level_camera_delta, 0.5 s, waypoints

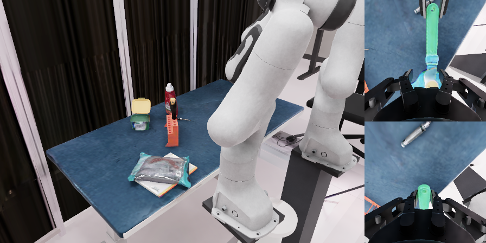R 321 597 1267, -12 91 -40, 96 0 -29, 28. L 266 586 1131, 1 98 19, 96 4 -28, 58. Camera 735, 0 50 87, 100 0 0

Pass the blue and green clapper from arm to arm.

R500499498499500500473 L520512523501501494499
